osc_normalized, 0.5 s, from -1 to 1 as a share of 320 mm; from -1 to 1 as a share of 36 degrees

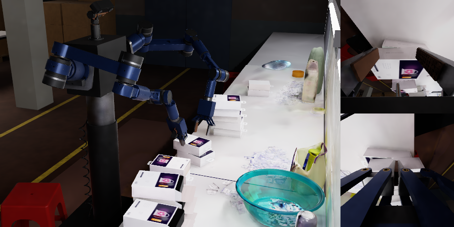R 371 67 119, 7 48 -88, -95 29 8, 0. L 420 237 111, -10 -31 -95, 96 -29 0, 69. Camera 934 -1679 946, -32 88 -34, 94 34 0

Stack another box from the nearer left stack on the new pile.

[0.004, 0.006, -0.060, 0.000, 0.000, 0.000, 1.00, 0.002, -0.004, -0.060, 0.000, 0.000, 0.000, -0.86]
